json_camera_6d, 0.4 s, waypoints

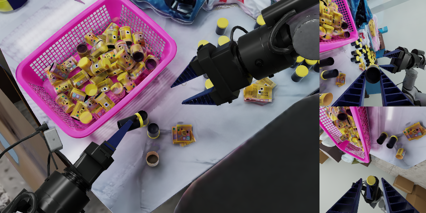R 44 -29 746, -74 31 59, 55 78 28, 42. L -69 38 734, 57 -73 37, 30 -24 -92, 28. Camera 899, 0 -33 -94
{"right": {"position": [0.044, -0.029, 0.746], "rotation": [0.379, -0.536, 0.755, 0.554, 0.784, 0.280], "gripper": 0.042}, "left": {"position": [-0.069, 0.038, 0.734], "rotation": [-0.769, -0.634, -0.082, 0.297, -0.241, -0.924], "gripper": 0.028}}

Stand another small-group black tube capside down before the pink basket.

{"right": {"position": [0.093, -0.099, 0.796], "rotation": [0.364, -0.800, 0.477, 0.759, 0.551, 0.346], "gripper": 0.043}, "left": {"position": [-0.079, 0.036, 0.768], "rotation": [-0.595, -0.775, -0.215, 0.618, -0.269, -0.739], "gripper": 0.017}}
